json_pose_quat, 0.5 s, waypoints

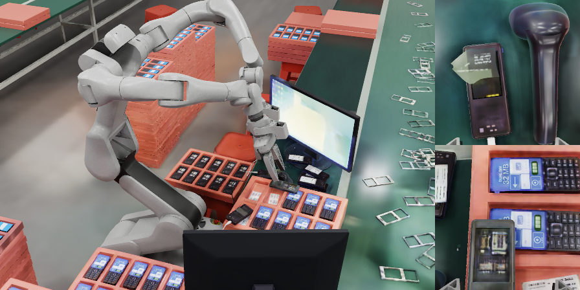R 621 17 159, 40 -3 -91, -8 -100 0, 63. L 510 169 127, 17 -7 -98, 5 -100 7, 63. Camera 884 -1409 1266, -28 78 -56, 94 34 0
{"right": {"position": [0.621, 0.017, 0.159], "rotation": [0.009, 0.978, -0.039, 0.207], "gripper": 0.063}, "left": {"position": [0.510, 0.169, 0.127], "rotation": [0.035, 0.996, 0.027, 0.084], "gripper": 0.063}}

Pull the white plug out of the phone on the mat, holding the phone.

{"right": {"gripper": 0.064}, "left": {"position": [0.507, 0.176, 0.114], "rotation": [0.010, 0.996, 0.081, 0.043], "gripper": 0.064}}
